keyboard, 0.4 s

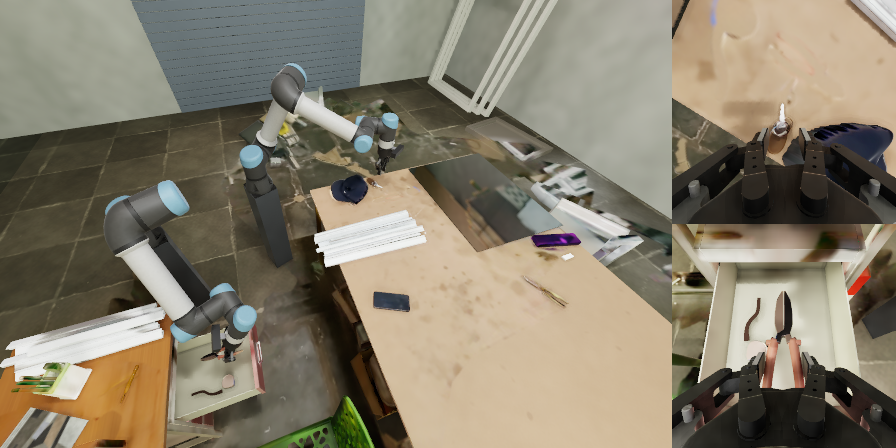R -442 1137 292, -47 87 -16, -33 -1 95, 43. L 247 891 1136, 0 100 0, -58 0 -81, 36. Camera 1336, 0 76 65, 100 0 0

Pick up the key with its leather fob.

R> x40 L> r1
